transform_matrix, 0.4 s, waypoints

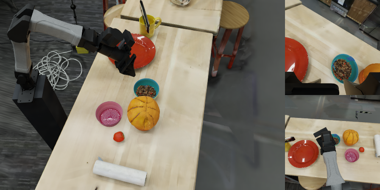R 503 -33 115, 77 -1 -64, 19 -95 24, 60. Camera 497 -764 1008, 4 55 -83, 100 -8 0
matrix: 0.614 0.191 0.766 0.503 0.307 -0.952 -0.008 -0.033 0.727 0.240 -0.643 0.115; gripper: 0.060

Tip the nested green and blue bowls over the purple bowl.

matrix: 0.617 0.183 0.766 0.562 0.297 -0.955 -0.011 -0.037 0.729 0.234 -0.643 0.048; gripper: 0.026
